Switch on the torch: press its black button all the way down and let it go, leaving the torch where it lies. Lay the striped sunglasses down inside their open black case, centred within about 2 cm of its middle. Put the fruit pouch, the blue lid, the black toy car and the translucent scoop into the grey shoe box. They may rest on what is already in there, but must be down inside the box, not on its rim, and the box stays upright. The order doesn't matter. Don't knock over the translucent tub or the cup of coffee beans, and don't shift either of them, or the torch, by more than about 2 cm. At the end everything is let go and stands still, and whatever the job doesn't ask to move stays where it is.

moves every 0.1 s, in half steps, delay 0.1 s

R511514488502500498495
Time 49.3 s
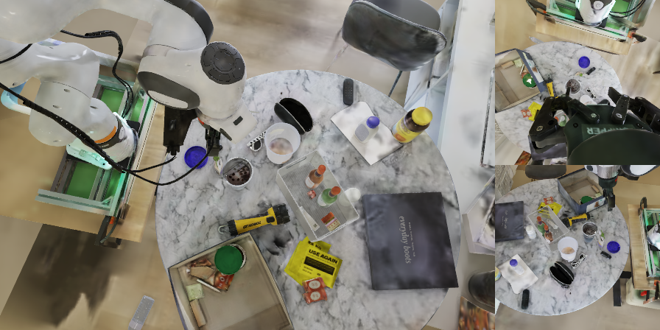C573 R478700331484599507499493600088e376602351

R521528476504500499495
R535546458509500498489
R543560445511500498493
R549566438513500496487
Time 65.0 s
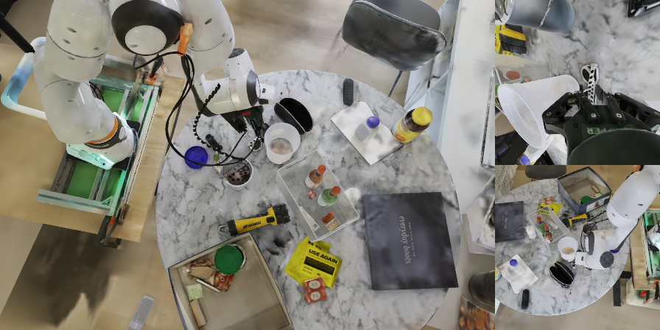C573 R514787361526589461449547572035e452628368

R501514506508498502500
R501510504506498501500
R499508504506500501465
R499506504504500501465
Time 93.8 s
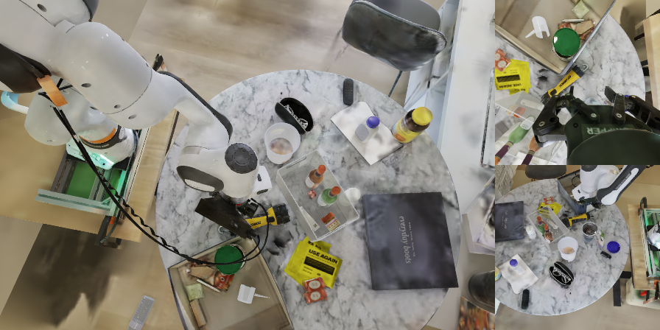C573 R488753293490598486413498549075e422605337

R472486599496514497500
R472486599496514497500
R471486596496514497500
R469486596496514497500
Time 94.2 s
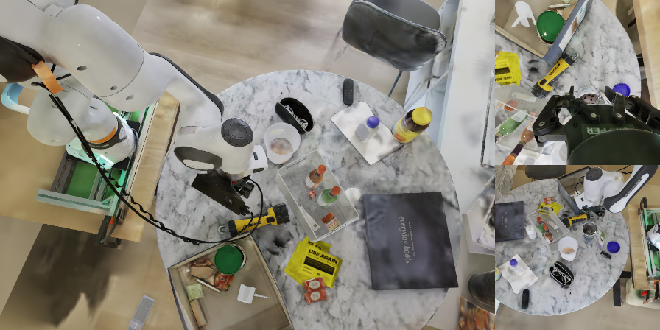C573 R486753308490599487416499554075e417603341

R467486595496514499506
R467486595496514499506
R467486595496516499505
R469484596496516499500
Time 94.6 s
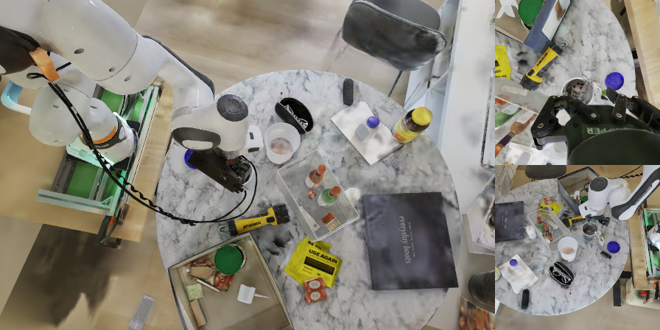C573 R483753324490599487419499558082e413602345

R469484596498516500500
R469486596498516500500
R469488596498516500500
R467492595498518500500
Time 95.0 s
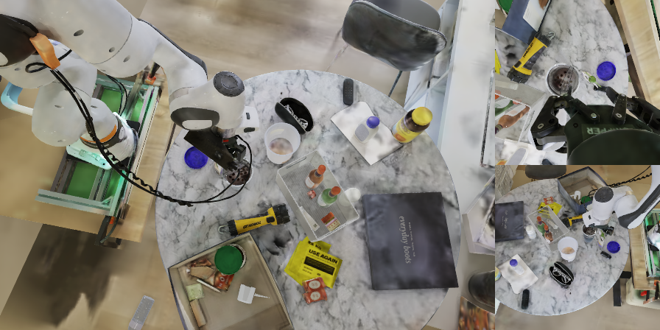C573 R481753339489599487422500562082e410601348

R468502591498516500500
R466512589498516500500
R466532577498512500505
R470550569498510500505
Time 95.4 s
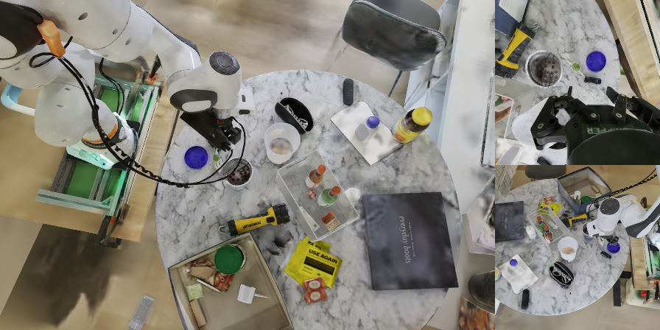C573 R477754351488599487424499565082e410601350

R476570550498508500505
R479582535498506500500
R486574518
R490568508
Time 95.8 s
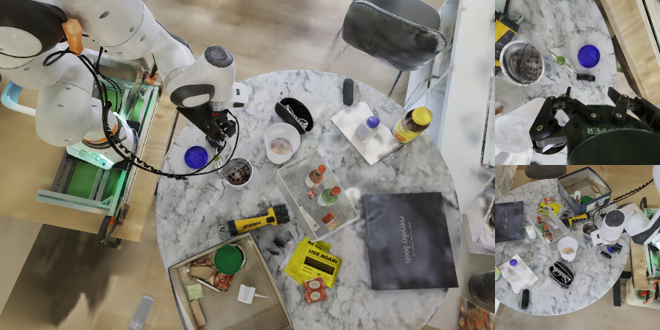C573 R473762359488599487426500567088e416603351

R495558503
R501550496
R505542493
R507536493
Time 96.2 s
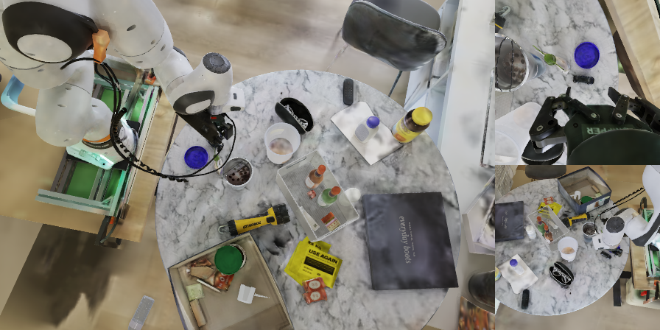C573 R471770360488598488426499567088e425606351

R509528496
R509526498
R509524498
R507526497
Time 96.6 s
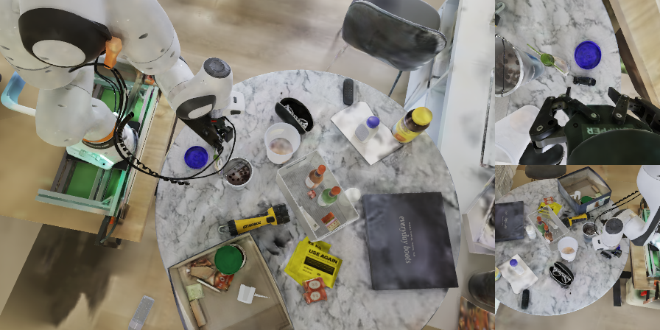C573 R471774359487598488426499567088e430608351

R507526497
R507522497
R507516497
R509510498
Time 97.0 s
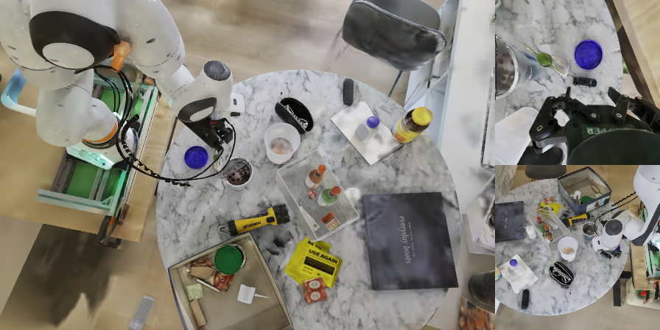C573 R471776359487598488426499567088e433609351

R509508498
R509506498
R507506497
R504506499
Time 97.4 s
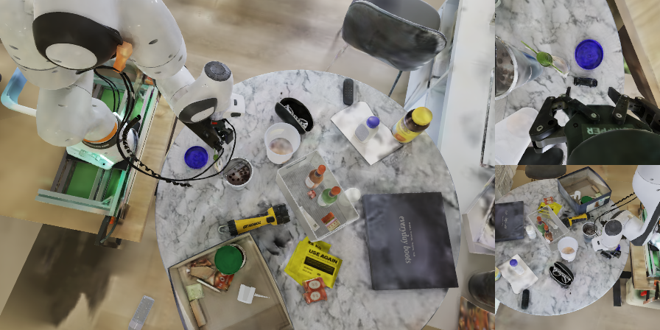C573 R471777358488598487426500568088e434610351

R502504500
hold
hold
hold
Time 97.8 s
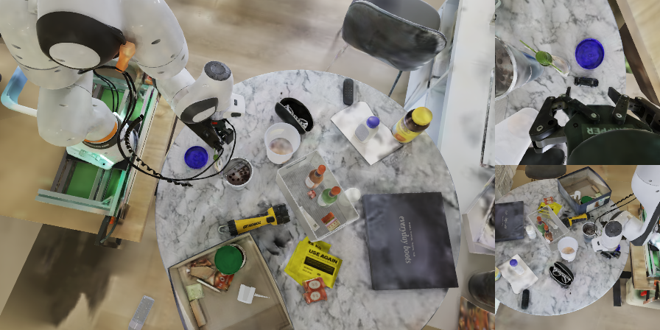C573 R471777359488598487427500568088e434610352

hold
hold
R496518497495508507500
R493538495489514514500
R493536495489512514500
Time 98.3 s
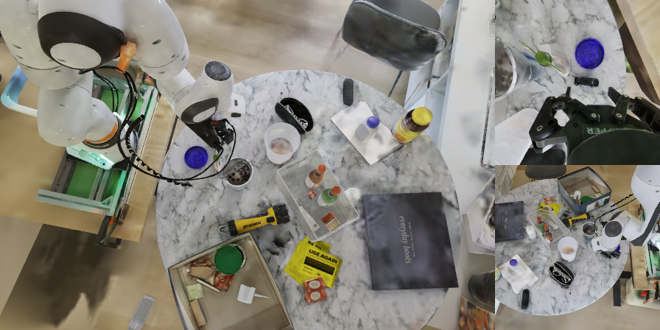C573 R471778358487598486429500570088e436612352

R493544493487514516500
R491544492487514516500
R492542490487514516500
R491538492487512516500
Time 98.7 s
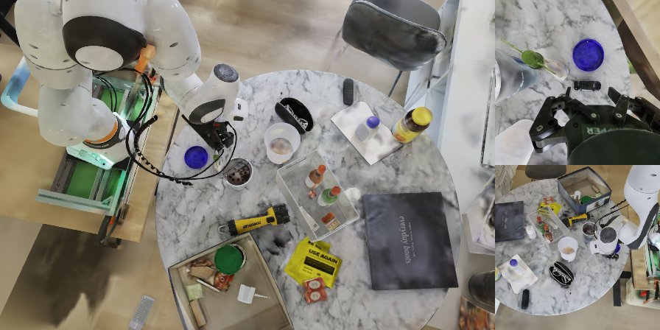C573 R470784358481597482433500574088e442615353

R493528495489510514500
R493522496492508511500
R493518496495506507500
R491516496497504505500
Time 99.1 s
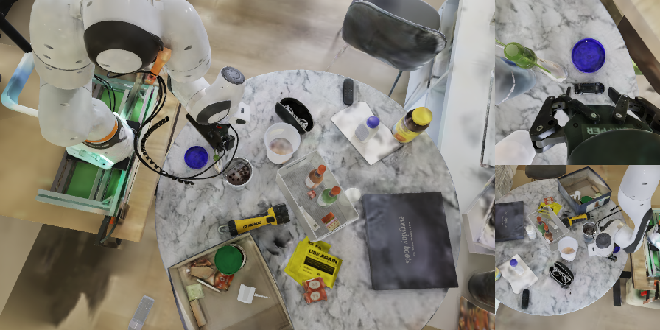C573 R470788357476595479435500576088e447620355

R489516496497504505500
R491512496
R494508499
R496504501
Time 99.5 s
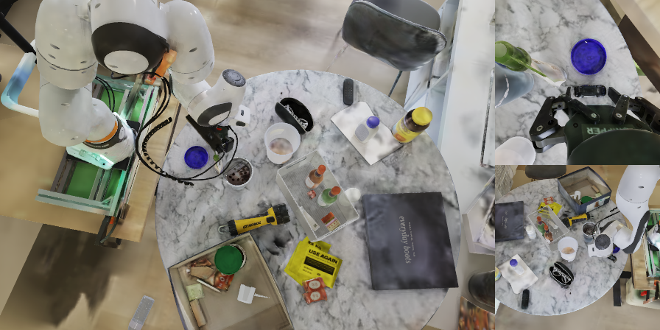C573 R469790356474594478436500577088e449621356

hold
hold
R498498502500500502460
R498496502500500502460
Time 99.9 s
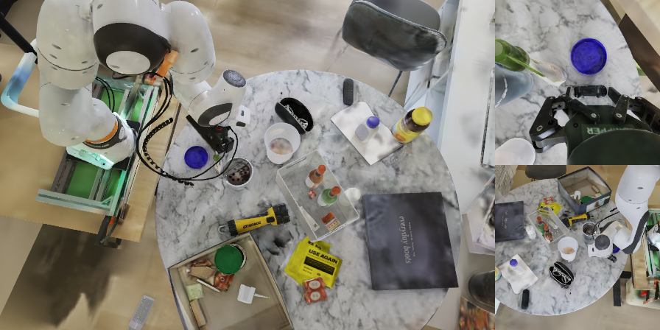C573 R469791356474594478436500577087e449622356

R498496502500500502460
R498496502500500502460
R498496502500500502460
R498496502500500502460
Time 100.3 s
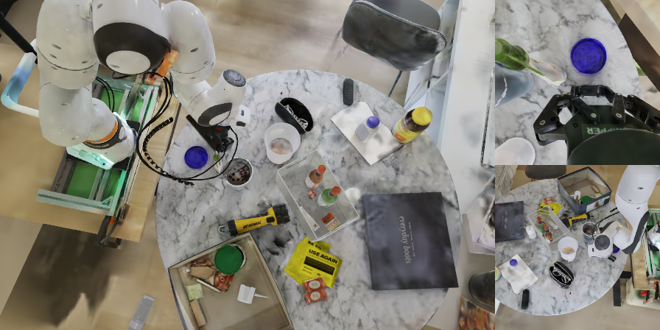C573 R469791356474594478436500577072e449622356

R496496499500500502460
R496496499
R498496500
hold
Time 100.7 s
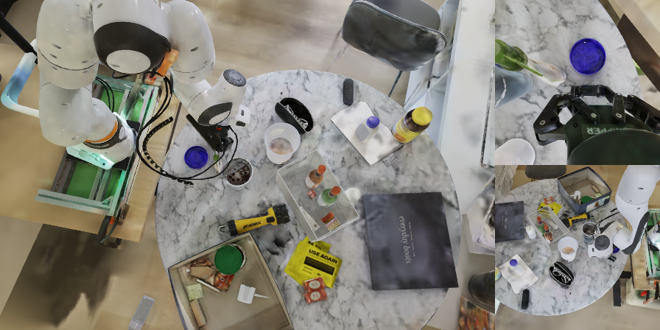C573 R469791356474594478437500578072e449622356

hold
hold
hold
hold
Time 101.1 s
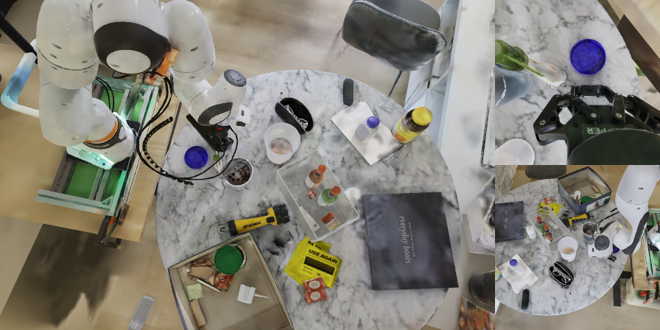C573 R469791356473594478437500577072e449622356

hold
R505476505
R512454511
R523418517
R533388521
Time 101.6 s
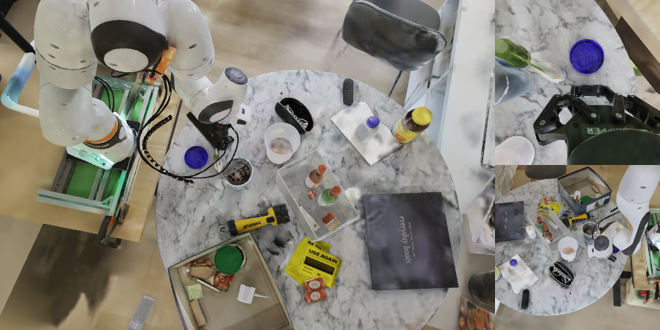C573 R469788358472594478436500577072e447620356

R537362520
R539348518
R536356501
R533372486
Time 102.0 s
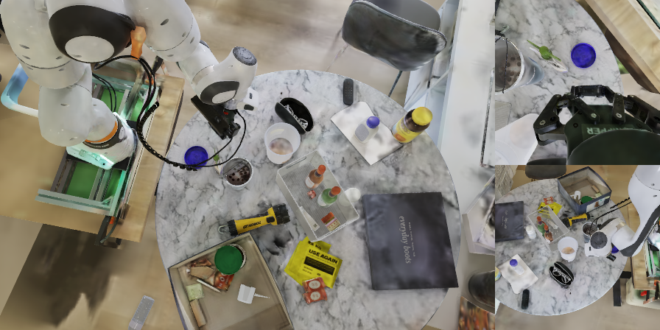C573 R476767363472593478436499577072e432610355

R529398459
R527420438
R525446417500498498490
R523464405502496498490
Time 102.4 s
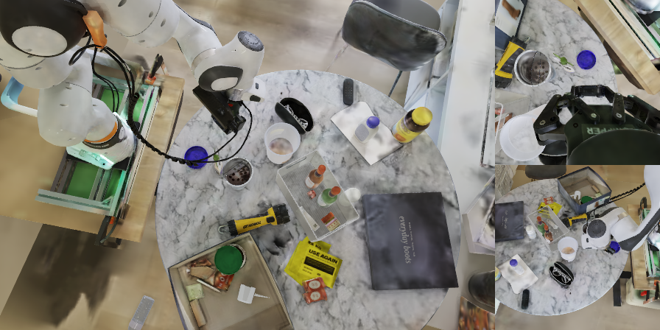C573 R479754358473594478436500577072e421604353

R519480396502492498490
R515492391500490498490
R514498387498488498490
R514502389497488495490
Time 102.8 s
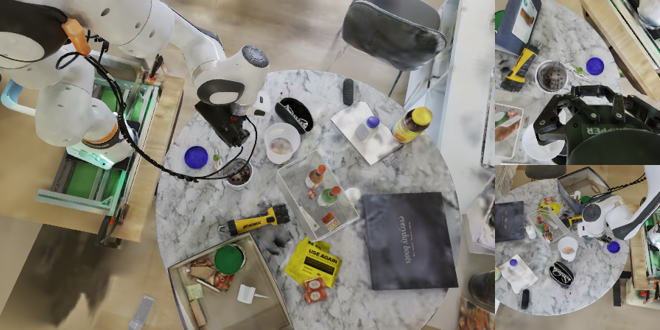C573 R482750343473594479433497574072e417603349

R516502389497488493490
R520504390499486494490
R520504390499486494490
R520506388499486494490
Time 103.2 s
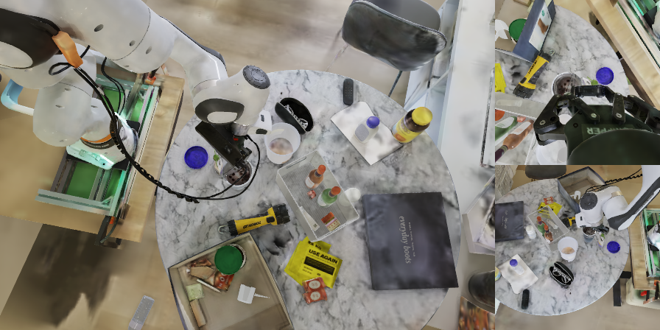C573 R483750328474594477429497570072e417603347

R522506388499486494490
R524508389499486494490
R526510387497486493490
R526514387497486493490
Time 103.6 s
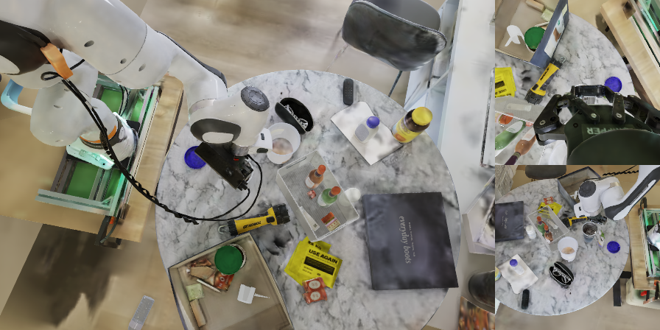C573 R484749315476594477426497567072e417603344

R526518387497486495490
R527520385499486496490
R527520385498486498490
R527520383496486497490
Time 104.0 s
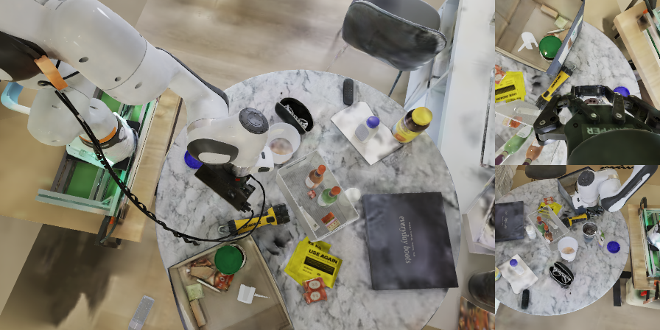C573 R485749299478595476422498562072e419604340

R528520381496486497490
R528520381496486497490
R526520381496486497490
R526520379496486497490
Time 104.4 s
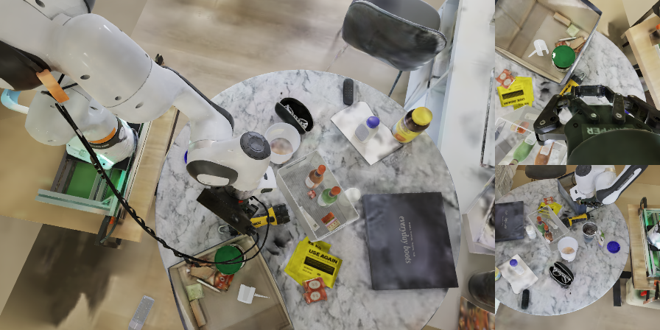C573 R487749286479595475419498558072e422606337

R524522378496486497490
R524522378495484497490
R524522380496486497490
R524522380496486497490
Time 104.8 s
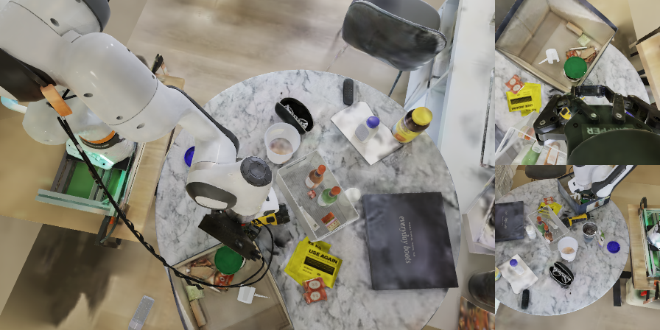C573 R489749270481595474415498553072e426608332

R524522380496486497490
R524522380496486497490
R524524380496486497490
R524524380496488497490
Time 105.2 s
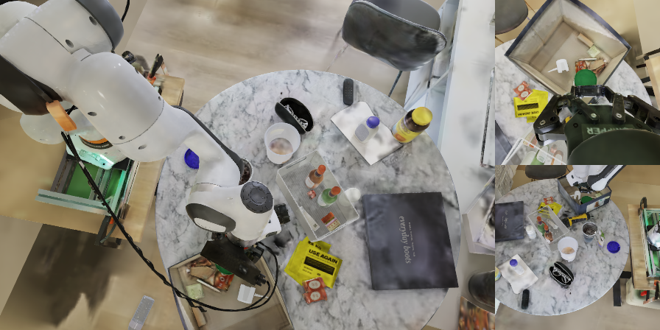C573 R491748255483594471412498547072e430611328

R524526380498488498490
R524526380498488498490
R524528380498486498490
R524528380497486495490
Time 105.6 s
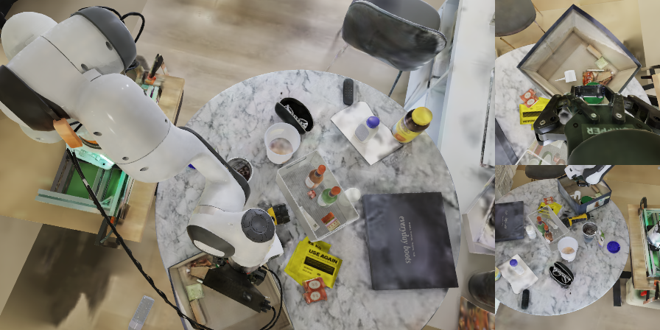C573 R492748242484594471410498543072e433615323

R523538382497488495490
R525546385497488495490
R524564391498490498490
R524578397498492498490
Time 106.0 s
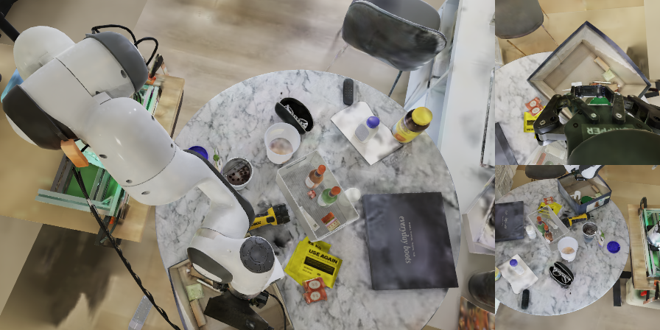C573 R493749227486594469407498538072e437620316

R524596411498494498490
R523610423
R519622443
R517626454
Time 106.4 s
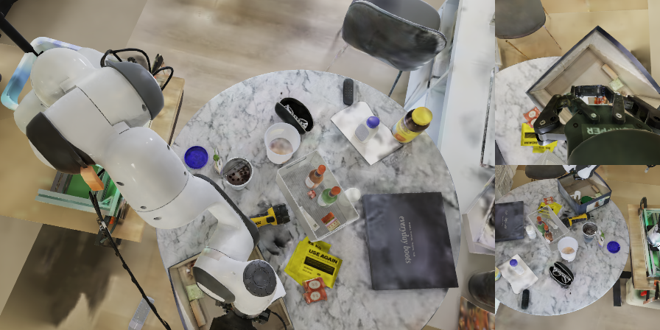C573 R495760216486594469407497536072e442630308

R515624466497498495490
R514614472497500493490
R511596478497500493490
R508582479497502493490
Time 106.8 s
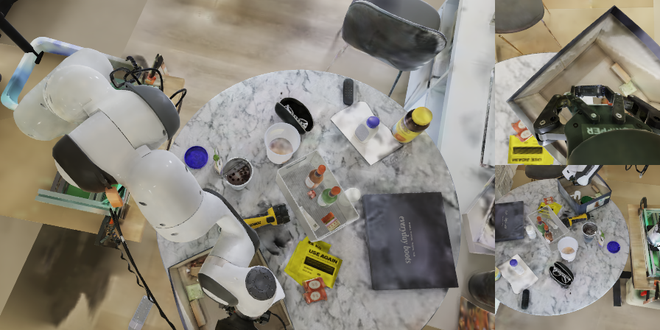C573 R495773215486594469406497534072e447638304

R508570479497502493490
R508562481497504493490
R508556481497504493490
R505552483497504493490
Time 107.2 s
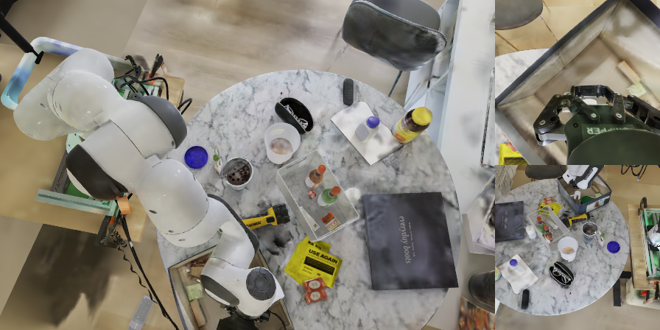C573 R496780214486594469406497534072e449643302

R505546485497502493490
R503546486497502493490
R503546486497502493490
R503546486497504493490
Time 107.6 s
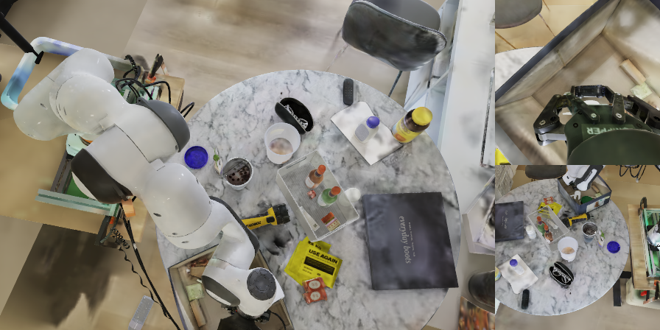C573 R496784214486594469406497534072e450646301

R503544486497504493490
R503538486497504493490
R503532486497502493490
R503528486497502493490
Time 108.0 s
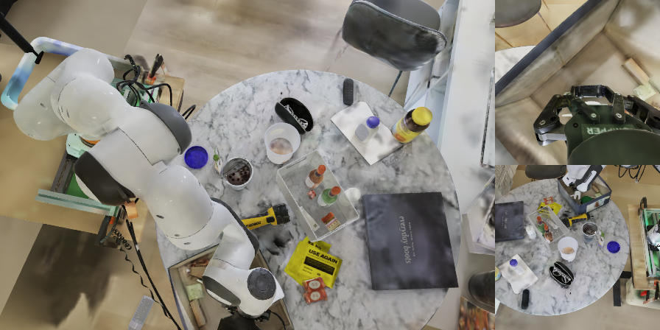C573 R496786214486594469406497534072e450648300

R503528486497502493490
R500526490497502495517
R499520494498502498517
R501510496498500498517
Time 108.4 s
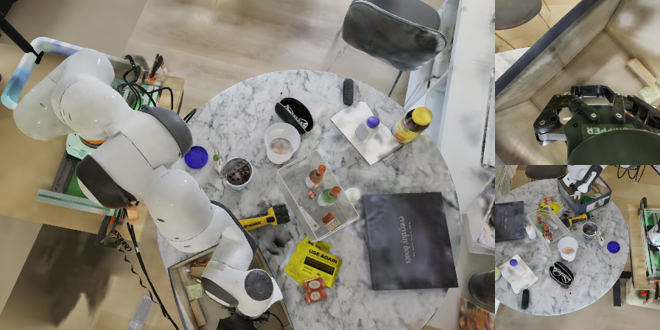C573 R496789212488594469407500536077e450650299

R502500498500500500511
R502494500
R500494500
R498496502
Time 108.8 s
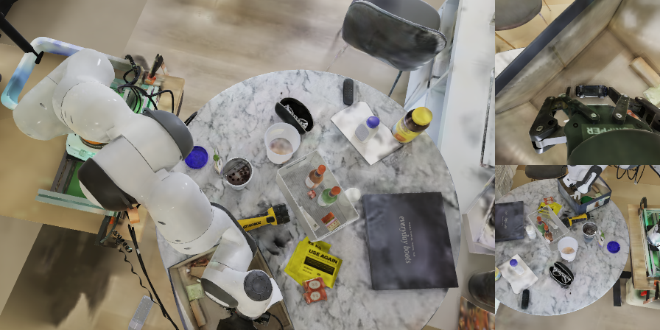C573 R497790212489594468407501536088e450651298

R495498503
R493498505
R493498505
R495498503
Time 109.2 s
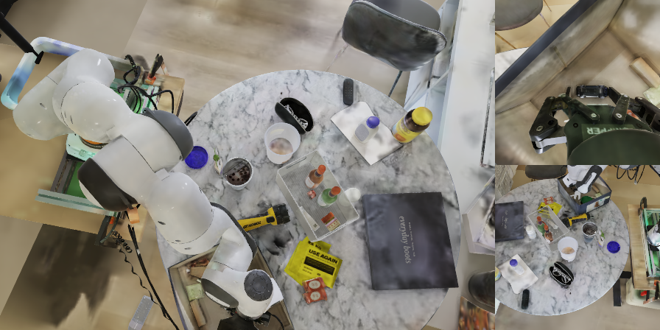C573 R497790212488594468406500535088e450651298

R495496503
R497496504
R500496502
R500496502
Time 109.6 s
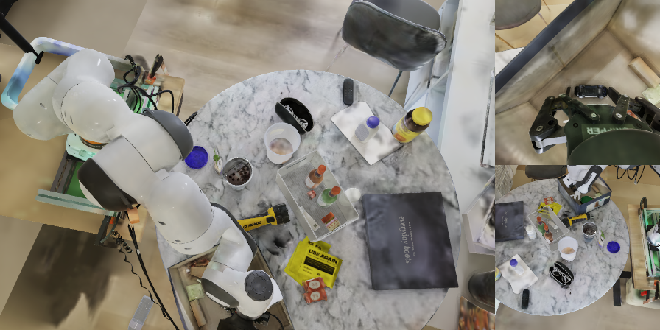C573 R496790212488594469407500535088e450651298

R500496502
R500472502
R500452502
R498414502
R495384505
R492360511
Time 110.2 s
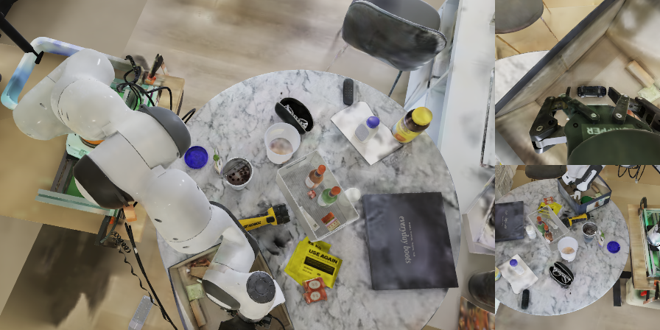C573 R498781210487594468407500537088e448645300

R489348516
R486344522
R485348524504494501500
R483352525504494501500
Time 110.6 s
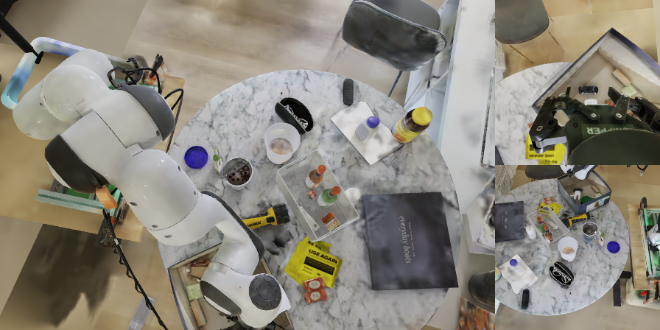C573 R498760209487594467407500537088e443634304

R485356524504494499500
R487372524504496499500
R489388522504496499500
R491420523506496499500
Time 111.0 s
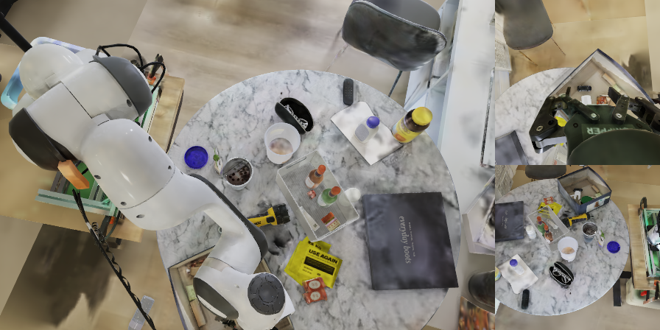C573 R497737209487593466407500537088e436623310

R494448521506496499500
R496480520507496497500
R499502516507496497500
R499512516507496497500
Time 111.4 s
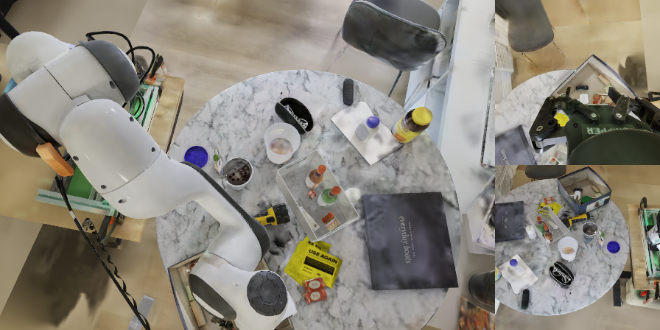C573 R496727210486593466407499537088e433619313

R499514514507496497500
R501512515507496497500
R502512513505496495500
R502508511505496497500
